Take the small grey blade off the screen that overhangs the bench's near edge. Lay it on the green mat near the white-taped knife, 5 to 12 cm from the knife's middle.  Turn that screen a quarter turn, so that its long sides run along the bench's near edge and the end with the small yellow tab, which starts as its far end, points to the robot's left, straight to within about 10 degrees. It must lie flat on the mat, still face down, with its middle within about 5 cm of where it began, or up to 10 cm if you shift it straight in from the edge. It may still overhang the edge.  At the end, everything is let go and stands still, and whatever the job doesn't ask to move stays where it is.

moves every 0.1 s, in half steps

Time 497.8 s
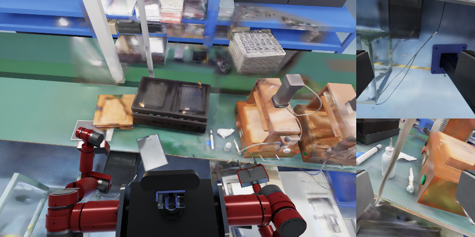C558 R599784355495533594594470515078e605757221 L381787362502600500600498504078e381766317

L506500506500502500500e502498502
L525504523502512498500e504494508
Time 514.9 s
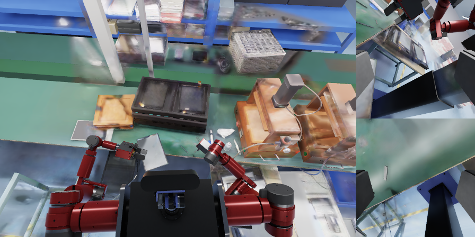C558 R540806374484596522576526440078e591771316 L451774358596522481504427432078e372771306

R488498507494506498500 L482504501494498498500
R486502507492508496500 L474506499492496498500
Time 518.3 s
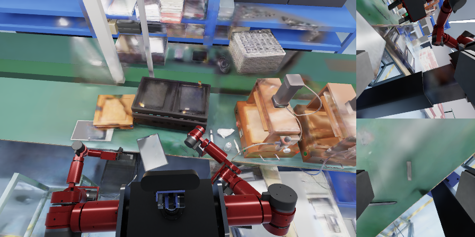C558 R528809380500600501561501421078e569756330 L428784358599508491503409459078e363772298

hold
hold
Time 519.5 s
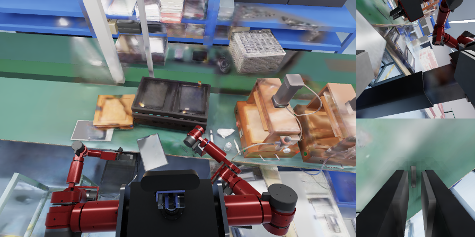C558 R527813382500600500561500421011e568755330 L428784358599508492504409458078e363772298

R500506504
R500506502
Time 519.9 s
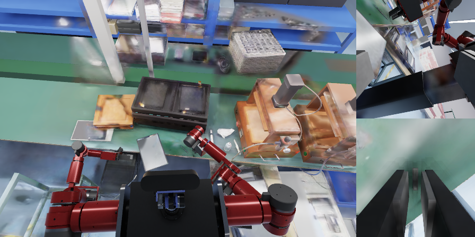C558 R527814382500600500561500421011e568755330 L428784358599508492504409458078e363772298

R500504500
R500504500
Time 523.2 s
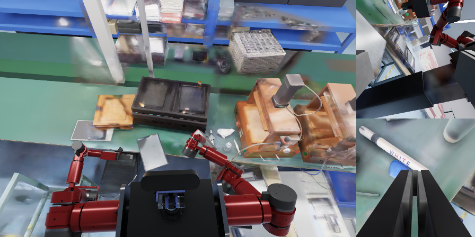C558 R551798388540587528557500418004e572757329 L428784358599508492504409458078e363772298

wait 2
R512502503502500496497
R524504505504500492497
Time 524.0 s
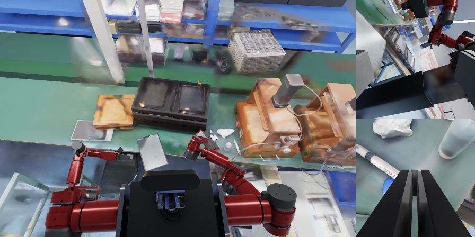C558 R558799390547582532557500418004e576759329 L428784358599508492504409458078e363772298

R516508505502500494497
R520512509504500492497
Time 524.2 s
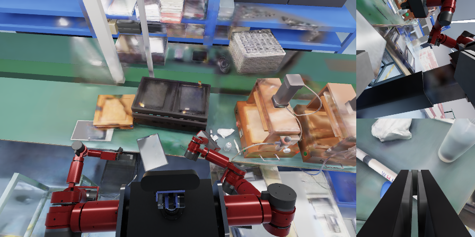C558 R559800390549581533557499418004e577760328 L428784358599508492504409458078e363772298

R524514509506500492497
R524514509506502492497
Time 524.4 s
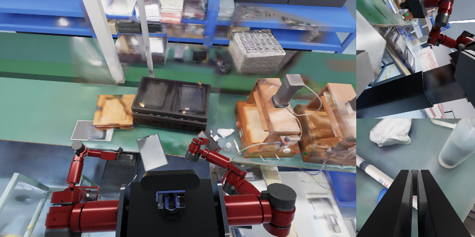C558 R561801391551579535557500418004e578760328 L428784358599508492504409458078e363772298

R524514509504502492497
R520510507502500492497
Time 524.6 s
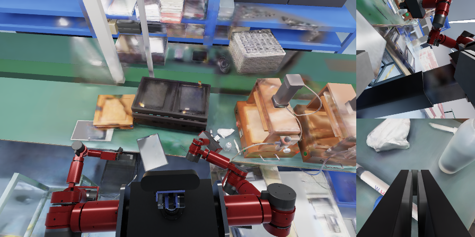C558 R564803393554576536556500417004e579761327 L428784358599508492504409458078e363772298

R520512507504500494497
R519516511504502494497
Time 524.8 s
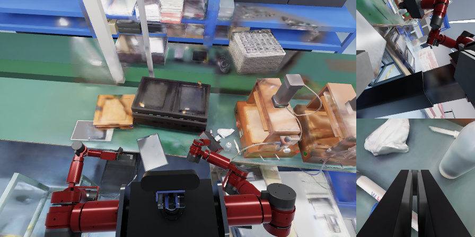C558 R566804394555575537556500417004e579761327 L428784358599508492504409458078e363772298

R519518511504502492497
R517518511506500492497
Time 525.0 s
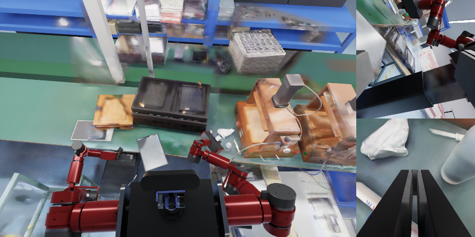C558 R568806395558572539556500417004e580762327 L428784358599508492504409458078e363772298

R520518509504500492497
R520518507502502494497
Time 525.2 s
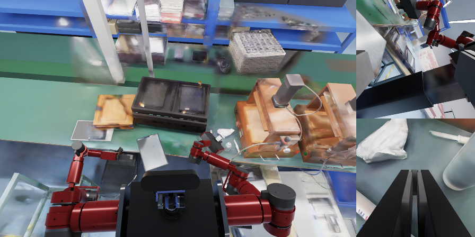C558 R570808396559570540555500417004e580762326 L428784358599508492504409458078e363772298

R518520509
R516520509502500496497
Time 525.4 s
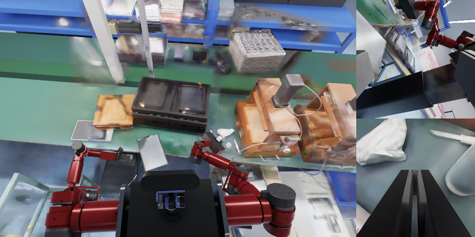C558 R572810397560569540555500417004e581762326 L428784358599508492504409458078e363772298

R510512504
R508510502
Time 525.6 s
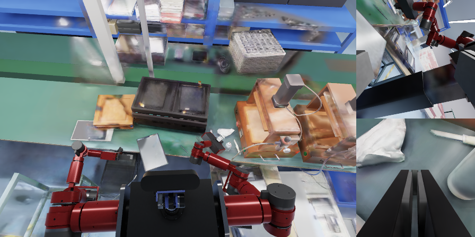C558 R572811397561568540555500417004e581763326 L428784358599508492504409458078e363772298

R510514504
R508510504
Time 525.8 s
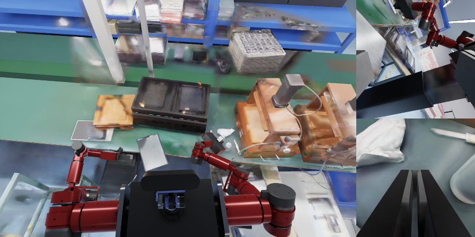C558 R573813398561568540555500417004e581763326 L428784358599508492504409458078e363772298

R504504502
R502502500500500500515
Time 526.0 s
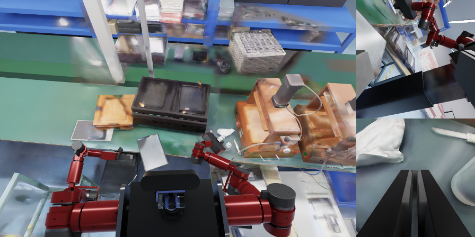C558 R574813398561568540555500417008e581763326 L428784358599508492504409458078e363772298

R500500500500500500515
hold
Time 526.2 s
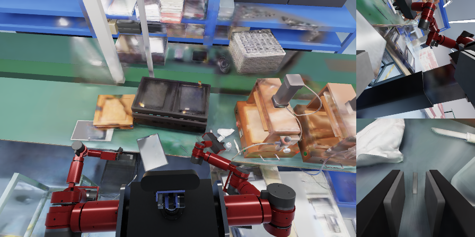C558 R574813398561568540555500417018e581763326 L428784358599508492504409458078e363772298

hold
R492488494
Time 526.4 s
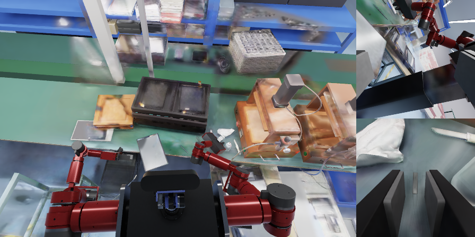C558 R573812398561568540555500417018e581763326 L428784358599508492504409458078e363772298

R485474489
R467450476500500500510
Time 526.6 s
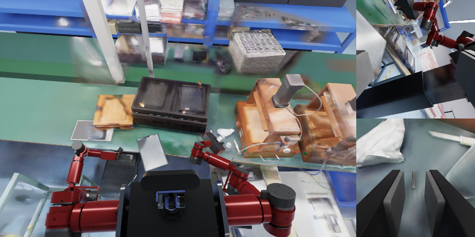C558 R571808396562568540555499416022e580762326 L428784358599508492504409458078e363772298

R454430462500500500509
R450424455500498502537e468500490
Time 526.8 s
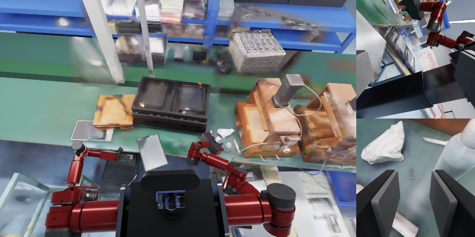C558 R568802392562568540554499416028e578762326 L428784358599508492504409458078e363772298

R450420453500498502535e463498488
R458438460500498502533
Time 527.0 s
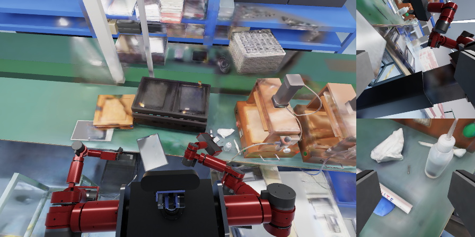C558 R562792386562568540555499416069e574762325 L428784358599508492504409458078e363772298

R469448470500498502516
R485472485
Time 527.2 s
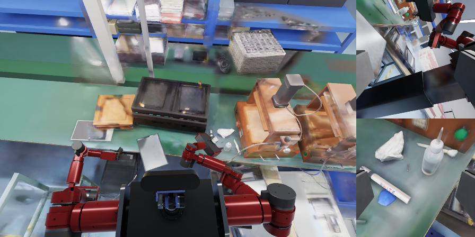C558 R560788383561568540555499416078e572761325 L428784358599508492504409458078e363772298

R494494500
hold
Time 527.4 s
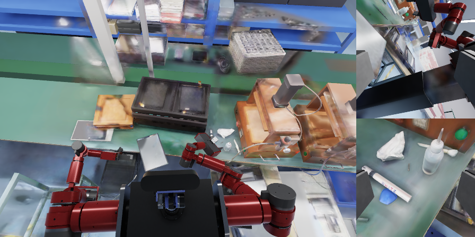C558 R559787383561569540555500417078e571761325 L428784358599508492504409458078e363772298

hold
L506506500494500496500e496498500
L518524499483496487500e486494501
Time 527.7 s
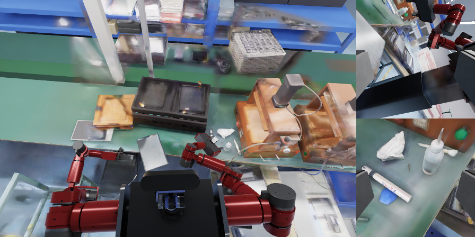C558 R559787383561569540555500417078e571761325 L429785358600504492501408462078e362772298

L526552497467490482500e474492497
L520590497455480486500e468490496
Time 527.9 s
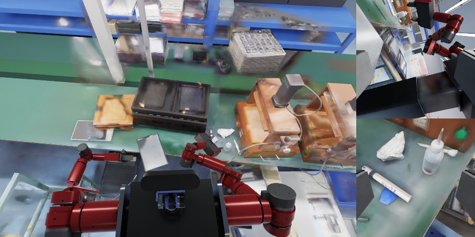C558 R559787383561569540555500417078e571761325 L432789358600497496496404471078e360771298

L502620496452472496500e468488496
L484624491460474506500e474490499
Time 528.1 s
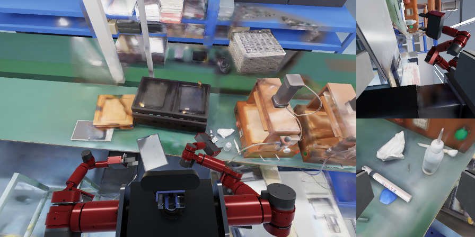C558 R559787383561569540555500417078e571761325 L432805359599496510497400492078e356769297

L481588489474484509500e486494499
L490536494490494503500e496498500
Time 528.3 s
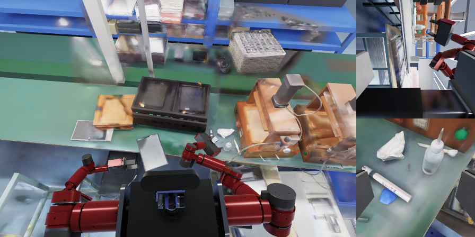C558 R559787383561569540555500417078e571761325 L430813358599500515500400499078e355769297

L498506498
hold
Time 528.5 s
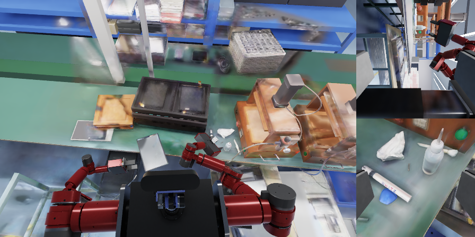C558 R559787383561569540555500417078e571761325 L430813358599500516500400499078e355769297

hold
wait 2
L510500502e503498510
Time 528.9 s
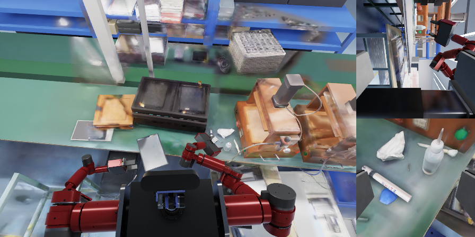C558 R559787383561569540555500417078e571761325 L430813358599499516500400500078e355769298

L534498510498502496500e512494531
L557498517498502494500e523488553
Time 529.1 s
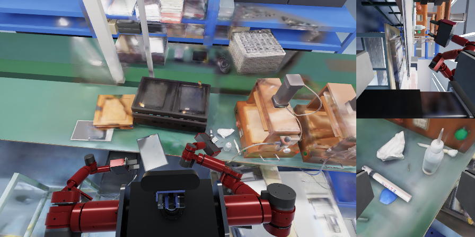C558 R559787383561569540555500417078e571761325 L435813359599498515498400501078e357768301

L567502523e529482564
L559508523500502502500e529478564
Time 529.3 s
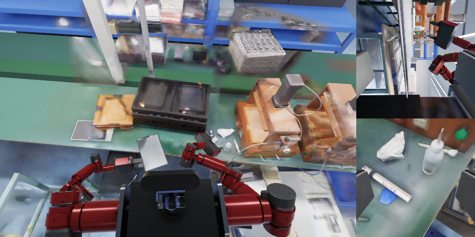C558 R559787383561569540555500417078e571761325 L442814361599497515497400501078e360766308

L545510522502500506500e525478553
L527508515e516484533
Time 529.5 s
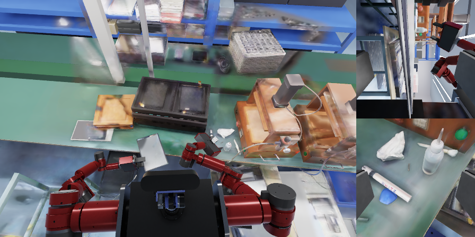C558 R559787383561569540555500417078e571760325 L446815363599499516499400500078e362764313

L508504504e509494512
hold
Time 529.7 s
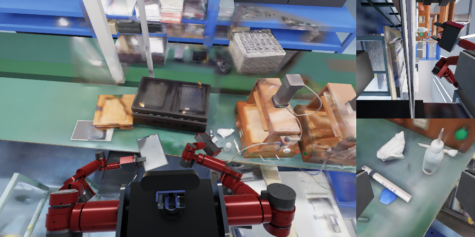C558 R559787383561569540555500417078e571760325 L447815364599499515499400500078e363763314

hold
hold
hold
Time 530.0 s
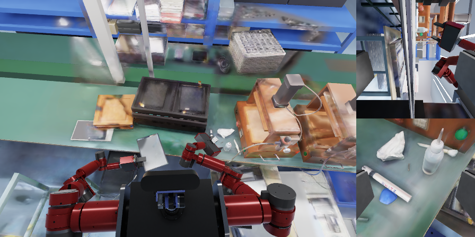C558 R559787383561569540555500417078e571760325 L447815364599499515499400500078e363763314

L502498500500500500460
L500498500500500500460
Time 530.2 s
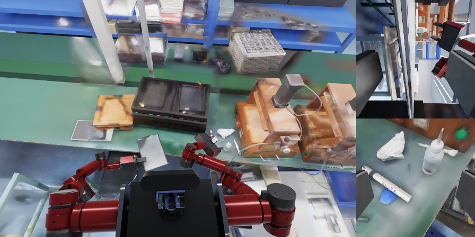C558 R559787383561569540555500417078e571760325 L447815364599499515499400500051e363763314

L498500500500500500460
L500502500500500502460
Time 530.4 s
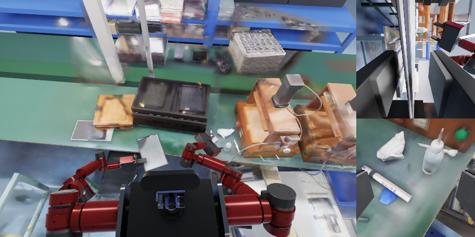C558 R559787383561569540555500417078e571760325 L447815364599499515499400500028e363763314

L502500500500500500472
L500500500500500500492
